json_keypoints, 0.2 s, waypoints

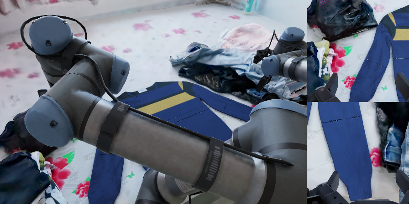R 320 -504 190, 18 -9 -98, 28 -95 13, 88. L 368 370 411, 44 -1 -90, 1 -100 2, 87. Camera -208 392 866, 66 -36 -66, -47 -88 0
{"right": {"points": [298.3, -493.9, 307.9, 304.7, -452.9, 183.1, 334.4, -555.3, 197.4]}, "left": {"points": [315.0, 371.1, 518.6, 368.7, 316.4, 411.9, 367.6, 423.3, 410.1]}}

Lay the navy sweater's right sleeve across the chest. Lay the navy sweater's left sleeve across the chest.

{"right": {"points": [247.9, -530.2, 236.1, 237.3, -486.9, 112.4, 276.4, -586.8, 120.9]}, "left": {"points": [315.0, 371.1, 518.6, 368.7, 316.1, 411.9, 367.6, 423.6, 410.1]}}
